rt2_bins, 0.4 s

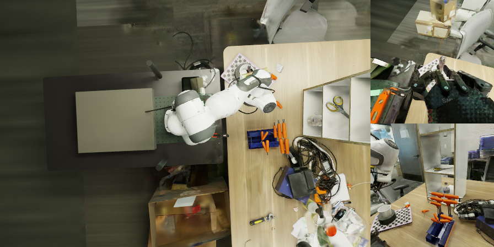R 351 276 293, -15 64 -76, 96 28 4, 15. Camera 44 -2 1996, -4 -1 -100, 100 -1 -4

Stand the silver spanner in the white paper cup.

0 128 157 114 144 134 124 255
